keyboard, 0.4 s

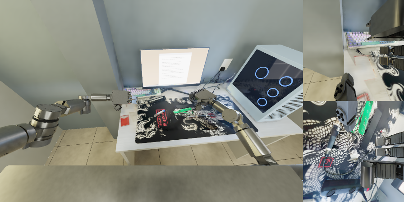R 364 613 549, 2 100 6, -9 6 -99, 72, tips -59 -52 145, -80 -135 145, -56 -154 142, -6 -90 64. L -198 611 556, -22 90 38, 82 -4 57, 93, tips -60 63 142, -80 166 130, -58 193 128, -11 105 32. Base. Camera 686, 1 72 69, 100 -1 0

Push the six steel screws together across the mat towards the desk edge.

R> d19 r4 w2 k3 e1 l2 z2 L> z2
